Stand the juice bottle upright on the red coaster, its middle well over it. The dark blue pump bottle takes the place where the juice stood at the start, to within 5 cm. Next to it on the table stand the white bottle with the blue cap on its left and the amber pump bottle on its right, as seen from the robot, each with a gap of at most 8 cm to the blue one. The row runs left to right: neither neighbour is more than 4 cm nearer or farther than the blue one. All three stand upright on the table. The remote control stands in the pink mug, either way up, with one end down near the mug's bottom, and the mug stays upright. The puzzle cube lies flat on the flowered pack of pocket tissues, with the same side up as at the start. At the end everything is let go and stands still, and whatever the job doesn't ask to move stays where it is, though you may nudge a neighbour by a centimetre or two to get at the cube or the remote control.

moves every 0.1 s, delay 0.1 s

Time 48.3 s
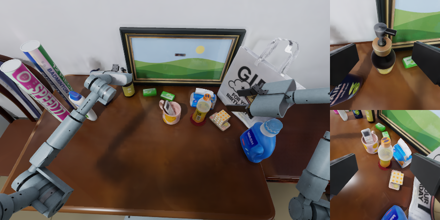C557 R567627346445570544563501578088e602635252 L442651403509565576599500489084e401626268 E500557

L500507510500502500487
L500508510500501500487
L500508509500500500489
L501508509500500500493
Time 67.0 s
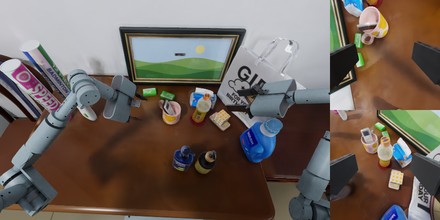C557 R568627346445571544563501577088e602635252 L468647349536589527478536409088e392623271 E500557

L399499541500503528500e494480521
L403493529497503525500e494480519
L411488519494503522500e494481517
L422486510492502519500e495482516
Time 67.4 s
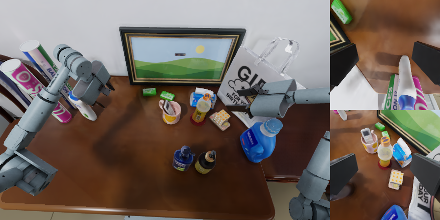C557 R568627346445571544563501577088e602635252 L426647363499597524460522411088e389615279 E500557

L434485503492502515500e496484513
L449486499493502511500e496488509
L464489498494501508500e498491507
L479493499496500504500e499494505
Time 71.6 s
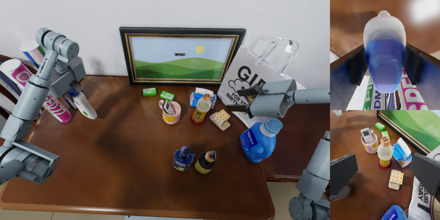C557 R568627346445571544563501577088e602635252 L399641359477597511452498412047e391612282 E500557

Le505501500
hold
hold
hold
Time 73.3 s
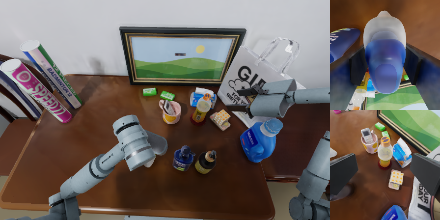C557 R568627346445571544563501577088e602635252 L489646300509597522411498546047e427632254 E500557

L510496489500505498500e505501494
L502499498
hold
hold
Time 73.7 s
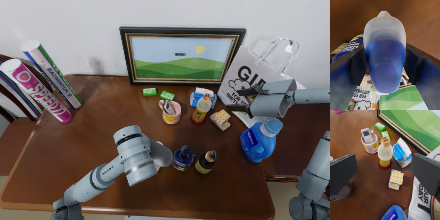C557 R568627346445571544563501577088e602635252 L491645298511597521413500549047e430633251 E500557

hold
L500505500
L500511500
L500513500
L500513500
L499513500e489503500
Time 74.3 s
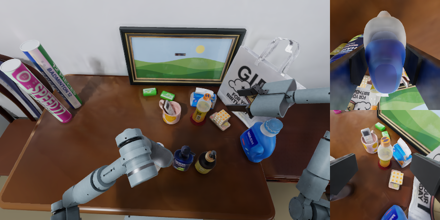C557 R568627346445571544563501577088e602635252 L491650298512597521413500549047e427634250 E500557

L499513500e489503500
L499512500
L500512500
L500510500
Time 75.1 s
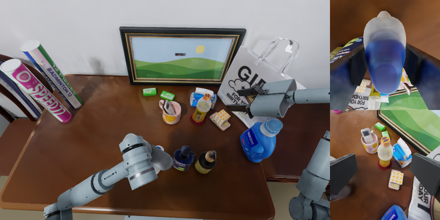C557 R568627346445571544563501577088e602635252 L491657298512597522413500549047e423636248 E500557

L500501500500500500524
L499500500500500500512
hold
hold
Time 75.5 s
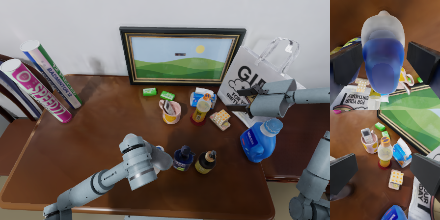C557 R568627346445571544563501577088e602635252 L491657298512597522413500549071e423636249 E500557

hold
L503497504
L505493508
L510486516
L514480524
L517475530500500500517
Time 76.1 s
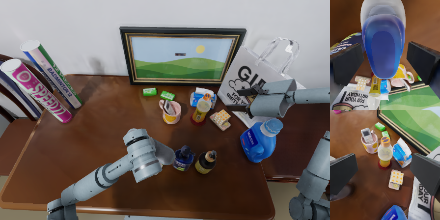C557 R568627346445571544563501577088e602635252 L495652304512597522413500549071e427632254 E500557

L518472532500500500517
L519471533500500500505e512469540
L520471533e508466542
L514476529
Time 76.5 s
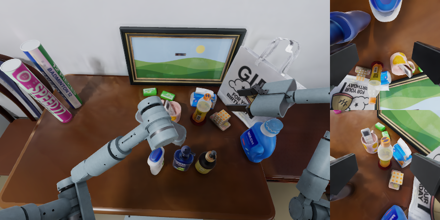C557 R568627346445571544563501577088e602635252 L502641317512597521413500549088e434622266 E500557

L511482520
L506491510
L501497503e495496507
Le494498505
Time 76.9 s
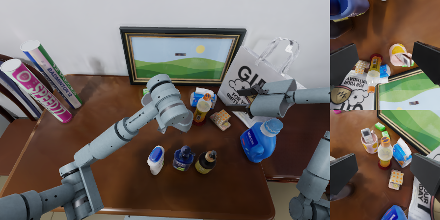C557 R568627346445571544563501577088e602635252 L505637322512597521413500549088e437616273 E500557

hold
hold
hold
hold
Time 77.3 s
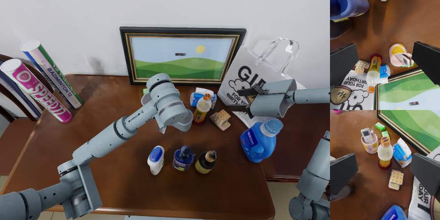C557 R568627346445571544563501577088e602635252 L505637323512597521413500549088e436615274 E500557

hold
hold
hold
hold
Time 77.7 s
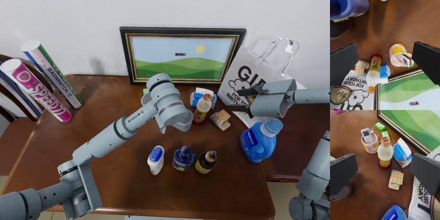C557 R568627346445571544563501577088e602635252 L505637323512597521413500549088e436615274 E500557

hold
hold
hold
hold
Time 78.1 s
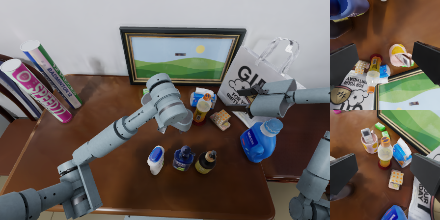C557 R568627346445571544563501577088e602635252 L505637323512597521413500549088e436615274 E500557

hold
hold
hold
hold
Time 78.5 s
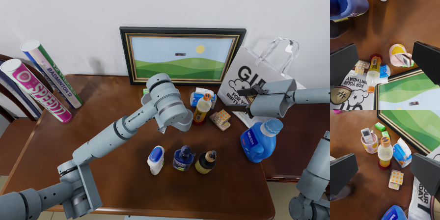C557 R568627346445571544563501577088e602635252 L505637323512597521413500549088e436615274 E500557

done
